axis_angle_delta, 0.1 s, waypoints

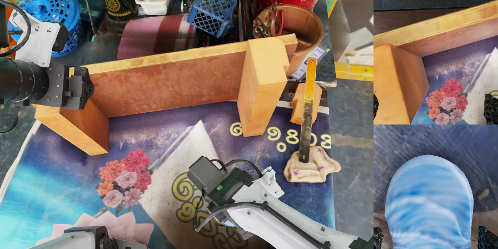R 159 -83 21, 14 -19 -97, -77 -64 1, 83. L 274 272 316, 47 1 -88, -2 -100 -2, 94. Camera 49 -32 738, 38 16 -91, 17 -98 -10

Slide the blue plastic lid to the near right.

right position: 0.0 -0.4 -0.8; rotation: 0.13 0.61 0.78 0.8; gripper: 7.6
left position: 0.0 0.0 0.0
